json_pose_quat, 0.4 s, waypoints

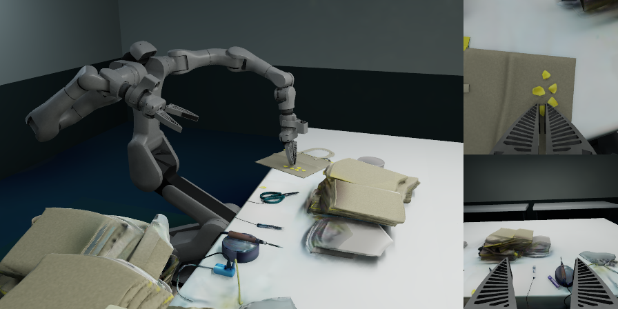R 352 -334 385, 93 0 -38, -1 -100 -3, 119. L 592 324 33, 16 -5 -99, -30 -95 0, 9. Camera 997 -1668 808, -32 88 -34, 94 34 0
{"right": {"position": [0.352, -0.334, 0.385], "rotation": [0.010, -0.830, 0.011, -0.558], "gripper": 0.119}, "left": {"position": [0.592, 0.324, 0.033], "rotation": [0.011, 0.985, -0.151, 0.083], "gripper": 0.009}}

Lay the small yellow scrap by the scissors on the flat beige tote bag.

{"left": {"position": [0.594, 0.332, 0.031], "rotation": [0.011, 0.984, -0.154, 0.087], "gripper": 0.004}}
